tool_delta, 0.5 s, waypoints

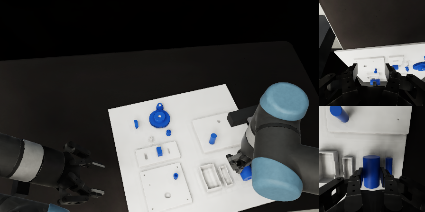R 220 708 302, 0 100 0, 95 0 30, 31. L -145 657 246, 67 74 6, -9 0 100, 51. Camera 755, 0 82 57, 100 0 0

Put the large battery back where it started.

R498500503500499500516 L500500500500500500501
